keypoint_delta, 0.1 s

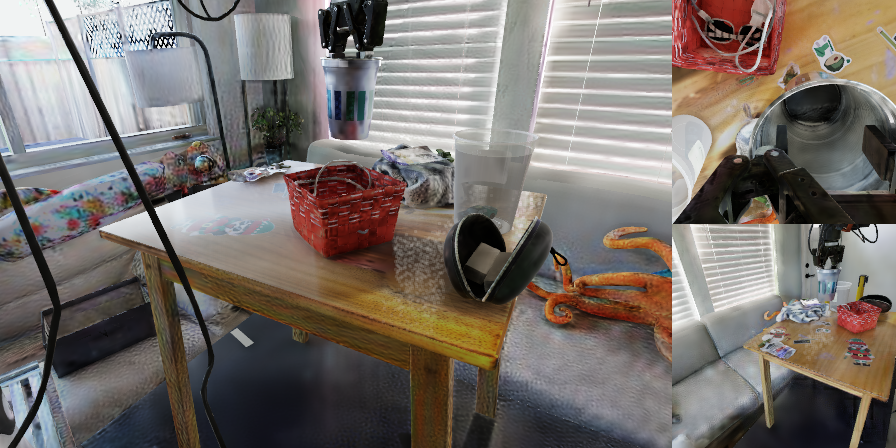R 22 26 670, 0 100 -1, -58 1 81, 59. Camera 248, -1 39 92, 100 2 0

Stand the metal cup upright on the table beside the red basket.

R462521510503500501497498508
